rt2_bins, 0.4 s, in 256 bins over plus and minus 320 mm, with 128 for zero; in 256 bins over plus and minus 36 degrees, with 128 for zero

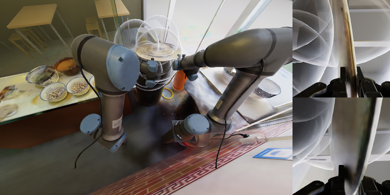R 689 -337 170, 97 23 -5, 5 -3 100, 17. L 612 -73 180, 99 -9 -6, 6 0 100, 14. Camera -134 -2 747, 50 -2 -86, 0 -100 2

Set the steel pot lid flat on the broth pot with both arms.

0 129 133 122 126 127 138 254 124 132 122 127 127 134 255
